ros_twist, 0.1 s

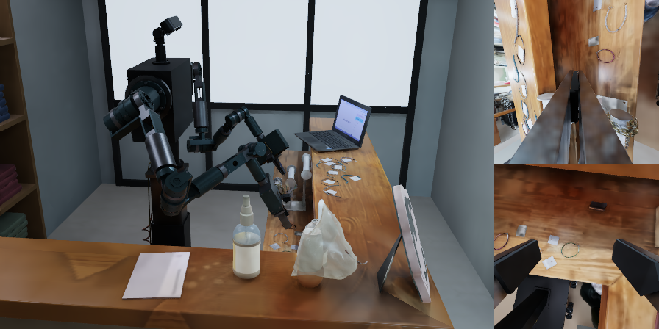R 492 -310 -43, 49 6 -87, 13 -99 0, 80. L 469 3 12, 57 -27 -77, -79 5 -61, 0. Camera 518 -1837 712, -10 93 -34, 99 10 0

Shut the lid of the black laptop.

right_twist: {linear: {x: 0.000, y: 0.000, z: 0.000}, angular: {x: 0.00, y: 0.00, z: 0.00}}
right_gripper: {position: 0.080}
left_twist: {linear: {x: 0.108, y: 0.174, z: 0.165}, angular: {x: -0.36, y: 0.25, z: 0.78}}
left_gripper: {position: 0.000}
